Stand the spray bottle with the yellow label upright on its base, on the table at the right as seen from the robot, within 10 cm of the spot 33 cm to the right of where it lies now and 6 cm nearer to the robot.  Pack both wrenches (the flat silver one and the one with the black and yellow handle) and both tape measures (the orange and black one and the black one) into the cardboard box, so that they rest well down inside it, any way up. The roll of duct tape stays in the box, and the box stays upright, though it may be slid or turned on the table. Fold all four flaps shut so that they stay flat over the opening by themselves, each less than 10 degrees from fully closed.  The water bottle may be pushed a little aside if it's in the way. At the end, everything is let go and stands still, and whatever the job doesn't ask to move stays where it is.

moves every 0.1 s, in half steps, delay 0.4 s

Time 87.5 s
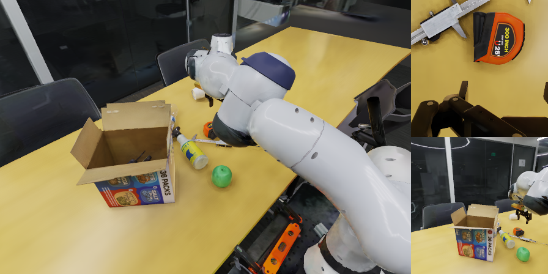C542 R518670483500600500424500565090e529576367

R501494496
R501494496
R500496494
R500496494
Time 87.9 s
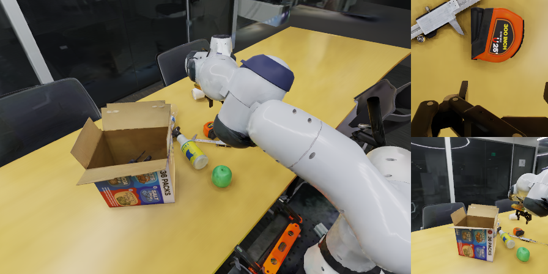C542 R518671485500600500423500564090e529577368

R500498492
R500498492
R500498494
R498498494
R499498496
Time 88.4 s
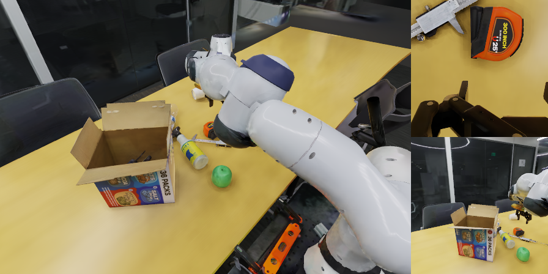C542 R518671485500600500423500564090e529577368

hold
hold
hold
hold
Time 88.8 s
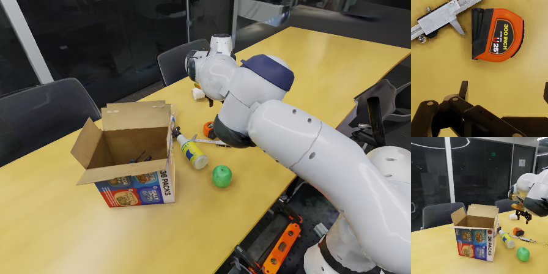C542 R518671484500600500423500564090e529577368

R503516497
R503534495
R500558494
R499580496502498501500
R498592499
R496598501506494498500
R488580493506492498500
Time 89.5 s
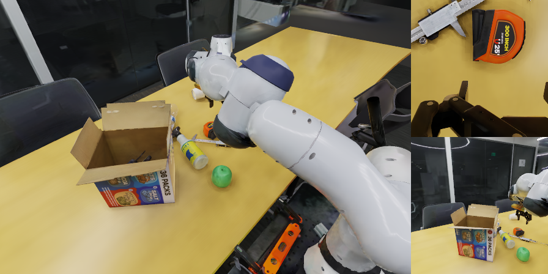C542 R518672484500600499424501565090e529578368

R480562487506492498500
R472542481506492500500
R468530476506494500500
R470524477506496500500
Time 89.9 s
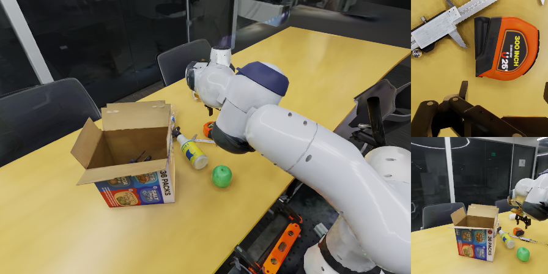C542 R518683481500600497425501566090e528582368

R475522478506496500500
R486518489506498500500
R496514499
R500512506
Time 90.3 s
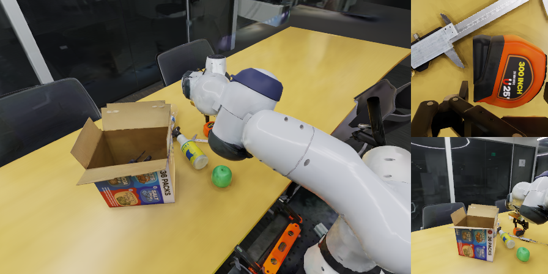C542 R513689476500600497424502564090e525584365

R503510510
R501508510
R500508508
R497506505
